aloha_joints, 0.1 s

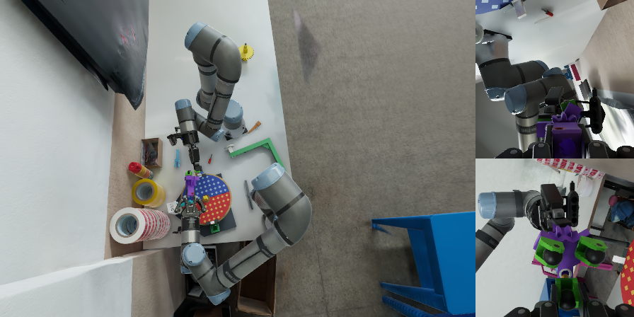R joints -59 -85 -155 47 138 64, 278 -67 311, 19 97 -15, 24 -20 -95, 22. L joints -77 -93 -109 -140 34 3, 346 20 308, -33 -93 -18, 87 -37 31, 27. Camera 219 244 1429, -11 -24 -96, -91 42 0
[-1.350, -1.622, -1.904, -2.438, 0.595, 0.050, 0.31, -1.038, -1.492, -2.700, 0.820, 2.403, 1.117, 0.25]

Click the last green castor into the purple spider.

[-1.350, -1.622, -1.904, -2.438, 0.595, 0.050, 0.00, -1.027, -1.536, -2.699, 0.892, 2.395, 1.137, 0.00]
